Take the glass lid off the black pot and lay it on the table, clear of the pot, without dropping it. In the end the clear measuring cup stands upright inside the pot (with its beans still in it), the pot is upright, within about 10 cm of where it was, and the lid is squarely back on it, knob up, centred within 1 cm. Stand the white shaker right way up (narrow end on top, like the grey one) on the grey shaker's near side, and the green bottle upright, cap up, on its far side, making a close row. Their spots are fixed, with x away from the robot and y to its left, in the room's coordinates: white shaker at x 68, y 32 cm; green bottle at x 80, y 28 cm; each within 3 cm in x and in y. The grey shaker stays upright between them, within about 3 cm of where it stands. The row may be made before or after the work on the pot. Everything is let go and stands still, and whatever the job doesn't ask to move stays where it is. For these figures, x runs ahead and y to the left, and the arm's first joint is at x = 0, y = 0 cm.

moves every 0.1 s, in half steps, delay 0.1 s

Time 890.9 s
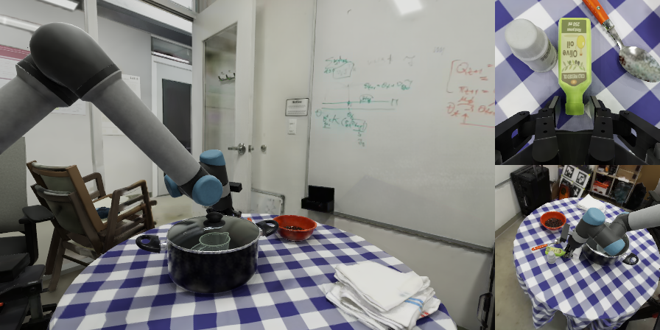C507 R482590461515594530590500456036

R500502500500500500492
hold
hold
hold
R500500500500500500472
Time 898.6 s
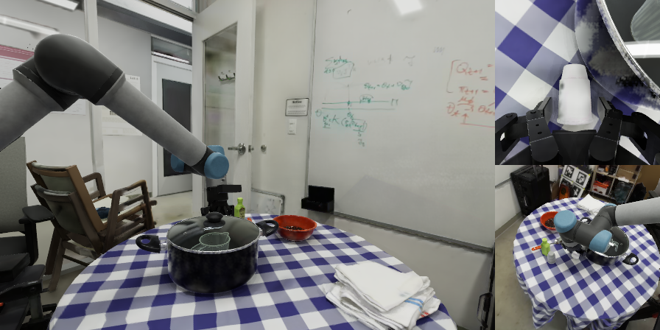C507 R477588447512595471434486427055

R502512495500502500492
R501508496500502500492
R499506496
R499506498
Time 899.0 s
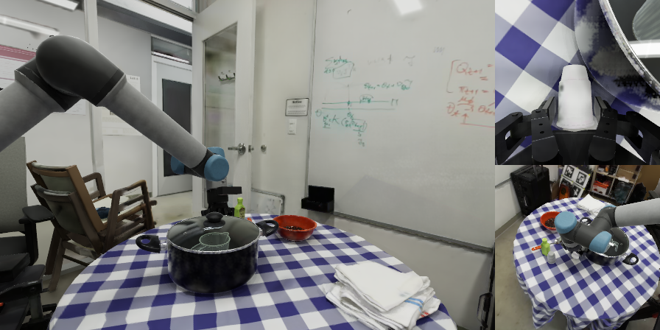C507 R477589447512595472433486427047

hold
hold
hold
hold
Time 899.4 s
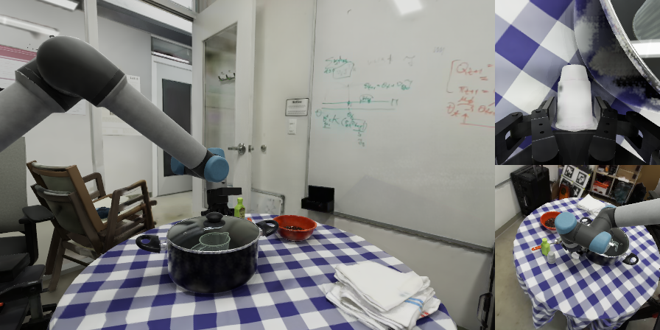C507 R477590446511595471433486427047

R500500500501500502460
R500498500501500502460
R498494501500498500460
R497490503500496500460
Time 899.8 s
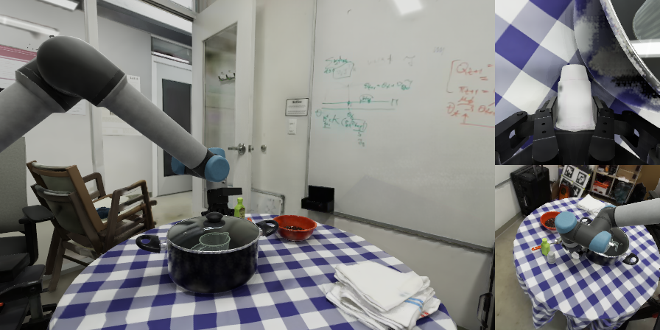C507 R477590446511595472433486427040

R488480513500486500460
R478470523500476500460
R460468537500460500490
R451472547500450500490
